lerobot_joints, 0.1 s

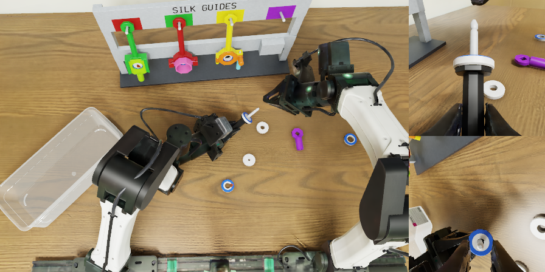R joints 2 103 74 -40 -38 21, 394 -135 133, 25 62 -74, -16 -73 -66, 17. L joints -30 126 37 77 31 8, 350 -47 58, 48 -86 -20, -88 -48 -2, 15. Camera 43 39 904, 32 -1 -95, -2 -100 0
{"right_j1.pos": 1.8, "right_j2.pos": 103.2, "right_j3.pos": 73.6, "right_j4.pos": -39.8, "right_j5.pos": -37.9, "right_j6.pos": 21.5, "right_grip.pos": 18, "left_j1.pos": -29.8, "left_j2.pos": 125.7, "left_j3.pos": 36.8, "left_j4.pos": 77.1, "left_j5.pos": 31.0, "left_j6.pos": 7.7, "left_grip.pos": 16}

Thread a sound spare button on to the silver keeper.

{"right_j1.pos": -0.8, "right_j2.pos": 97.6, "right_j3.pos": 73.3, "right_j4.pos": -44.4, "right_j5.pos": -31.4, "right_j6.pos": 18.9, "right_grip.pos": 61, "left_j1.pos": -29.8, "left_j2.pos": 125.7, "left_j3.pos": 36.8, "left_j4.pos": 77.1, "left_j5.pos": 31.0, "left_j6.pos": 7.7, "left_grip.pos": 0}
